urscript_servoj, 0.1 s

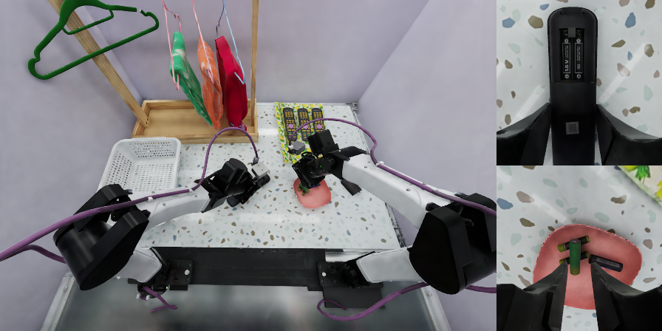R joints 19 94 61 -37 -4 -20, 309 -194 64, 29 18 -94, 63 -77 4, 25. L joints -42 98 46 6 7 8, 286 29 32, 42 -55 -72, -79 -61 0, 50. Camera 29 26 703, 47 0 -88, 1 -100 0
servoj([0.3325, 1.6455, 1.0619, -0.6438, -0.0652, -0.3517]) # right
rq_move(181) # right
servoj([-0.7245, 1.7051, 0.7948, 0.0968, 0.1157, 0.1412]) # left
rq_move(107) # left

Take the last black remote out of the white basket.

rq_move(183) # right
servoj([-0.7266, 1.7483, 0.7854, 0.1123, 0.1118, 0.1415]) # left
rq_move(215) # left
